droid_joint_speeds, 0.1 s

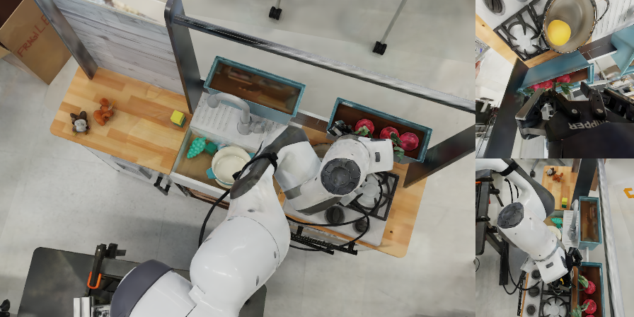R joints -24 59 -6 -77 27 169 -18, 736 -433 211, 49 -25 -84, 53 84 6, 63. Camera 394 -206 1267, 22 5 -97, 19 -98 -1

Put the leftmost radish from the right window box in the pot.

[-0.59, 0.17, 0.81, 0.09, -0.12, 0.47, -0.98, 0.29]
